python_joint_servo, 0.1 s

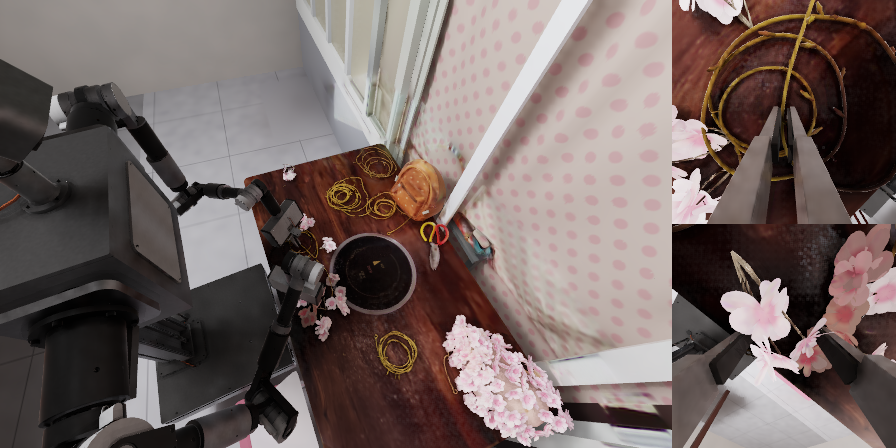R joints 122 -90 -122 -100 22 127 -4, 320 -134 55, -2 1 -100, 71 -70 -2, 55. L joints -91 -95 145 -114 2 99 -2, 380 79 20, 21 -28 -94, -79 -61 1, 4. Camera 315 -433 971, 21 48 -85, 92 -40 0
right.servo_j([2.135, -1.563, -2.127, -1.753, 0.392, 2.219, -0.065])
right.gripper.move(0.055)
left.servo_j([-1.596, -1.657, 2.534, -1.991, 0.041, 1.722, -0.034])
left.gripper.move(0.004)

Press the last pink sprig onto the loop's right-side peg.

right.servo_j([2.117, -1.556, -2.141, -1.739, 0.383, 2.187, -0.062])
right.gripper.move(0.043)
left.servo_j([-1.599, -1.655, 2.531, -1.989, 0.044, 1.720, -0.034])
left.gripper.move(0.000)
